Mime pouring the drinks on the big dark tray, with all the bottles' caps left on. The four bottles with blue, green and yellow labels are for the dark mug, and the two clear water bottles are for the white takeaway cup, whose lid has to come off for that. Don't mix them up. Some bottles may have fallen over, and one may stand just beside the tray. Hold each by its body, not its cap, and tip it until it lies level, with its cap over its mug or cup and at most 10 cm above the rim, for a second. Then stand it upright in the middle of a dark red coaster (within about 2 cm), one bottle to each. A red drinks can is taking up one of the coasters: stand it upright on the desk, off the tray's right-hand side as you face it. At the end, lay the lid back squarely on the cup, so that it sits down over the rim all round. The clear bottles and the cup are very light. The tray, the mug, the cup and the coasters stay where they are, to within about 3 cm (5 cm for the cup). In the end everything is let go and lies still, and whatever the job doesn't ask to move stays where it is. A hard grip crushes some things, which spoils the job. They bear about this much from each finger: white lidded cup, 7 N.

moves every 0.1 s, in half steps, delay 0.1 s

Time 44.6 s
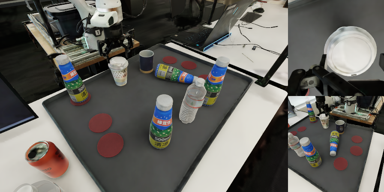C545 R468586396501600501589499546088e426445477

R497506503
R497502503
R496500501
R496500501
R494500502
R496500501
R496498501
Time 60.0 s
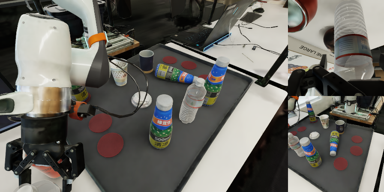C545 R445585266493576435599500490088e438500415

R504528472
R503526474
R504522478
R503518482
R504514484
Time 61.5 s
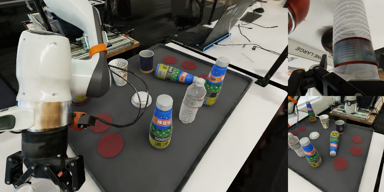C545 R445590261494575434600500491088e437509412

hold
hold
R501498502498500501460
R501498502498500501460
R501498502498500501460
R501498502498500501460
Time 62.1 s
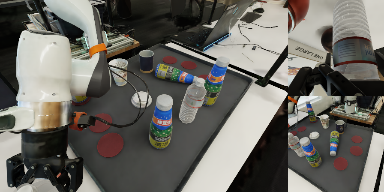C545 R445590261494575434600500491071e437509412

R501500502500500500460
R499500502500502500460
R499500502500502500460
R499500502500502500460
hold
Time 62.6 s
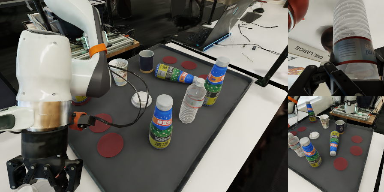C545 R445589261494575434600500491064e437508412

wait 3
R500458506
R501414510
R505412538507506494490
R510426568512510492490
R512458597520514490490
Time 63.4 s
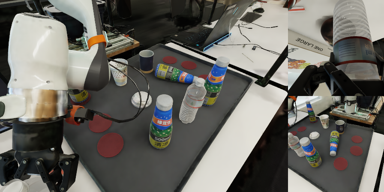C545 R445581261494573432599499490064e438503414

R515482612526516488490
R515494621529520485490
R513496621529520485490
R512494622531522484490
R513492621530522483490
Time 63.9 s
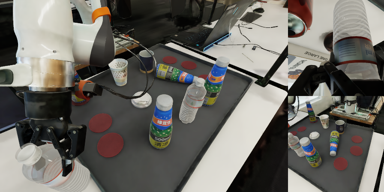C545 R449577277494581442597492479064e441487422

R515488619530522483490
R519488618530522483490
R520486615530522483490
R524486614530522481490
R525486611530522481490
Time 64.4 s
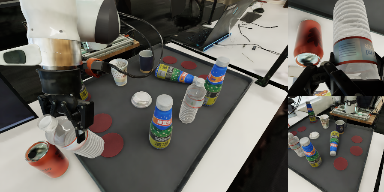C545 R451577296496590456592486463064e442474431

R525486610530522481490
R528484608532524480490
R530482606531524478490
R534480605531524478490
R536480604529524479490
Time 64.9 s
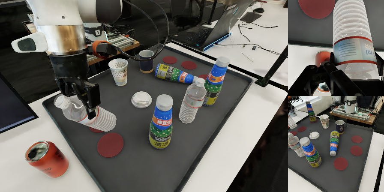C545 R455577314502596473583483446064e440466438

R537480604531524478490
R539480603530524476490
R539478601530524476490
R538478599530524476490
R538476597530526476490
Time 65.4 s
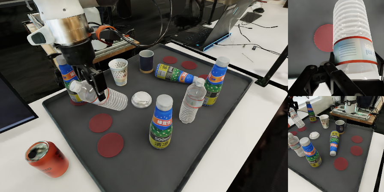C545 R460577332512599490570484430064e437460445

R538476597530526476490
R539474595530526476490
R539474595530526476490
R538472593532526476490
R538472593532526476490
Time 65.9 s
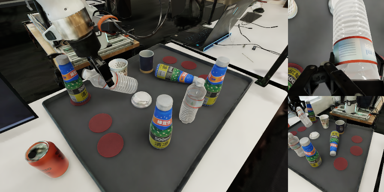C545 R466577350526596505554490416064e434456451

R538472591532528476490
R537472589532528476490
R539470588532528476490
R541468588532528474490
R541468588532528474490
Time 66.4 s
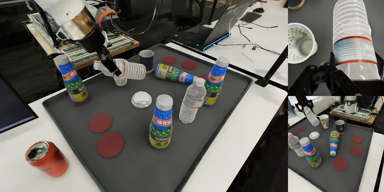C545 R472576367542589518537502407064e431452456

R541468588532528474490
R542466585532530474490
R542466583532528474490
R532466557523520480490
R528466550520518484490
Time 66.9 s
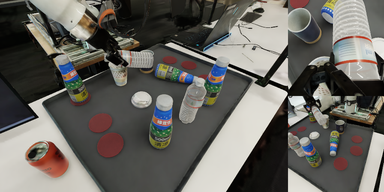C545 R479576384559577525520516403064e428450460

R528466544520518484490
R529466541520516484490
R522468531514512485490
R520470523513510488490
R518472518511510488490
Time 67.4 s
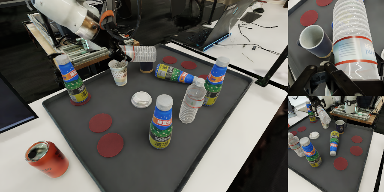C545 R483575393567569527511526404064e427449464

R519472515509508489490
R519474513509508489490
R518472511507506489490
R516472510507506489490
R515472508507506489490
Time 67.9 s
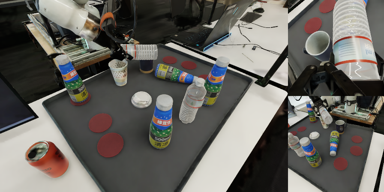C545 R485576398571565526506531405064e426448465

R513472502506504492490
R511470497504502493490
R510470493502500493490
R512470490500500494490
R511470488
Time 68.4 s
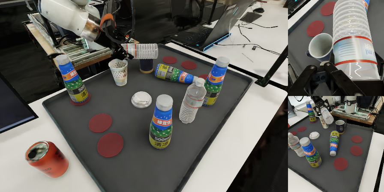C545 R486576400573563526505534406064e426448465

R509470489
R507474488
R505480488
R503490491
R503500495
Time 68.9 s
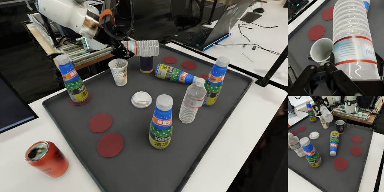C545 R487572399575561526505533406064e425447467

R501504498
R500506500
R498506501
R498508501
R498508501
R498506499
R499504498
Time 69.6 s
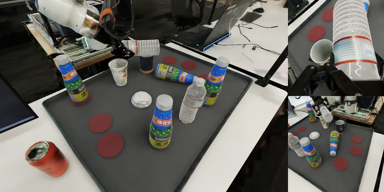C545 R487572399575561526505533406064e425447467

hold
hold
hold
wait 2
R494492479493492511490
R489484455487486519490
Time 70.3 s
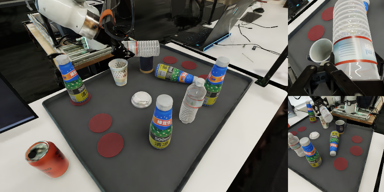C545 R487572398574562526506533406064e425448466

R484486427479480527490
R486494410472478531490
R488506403469476535490
R491516400467476537490
R491520400468474539490
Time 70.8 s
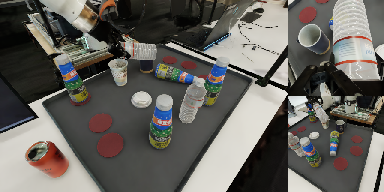C545 R482569386559576527516522404064e426448464

R492518398465474538490
R492516396465474538490
R492514396467474535490
R492514398467474535490
R492514396467474535490
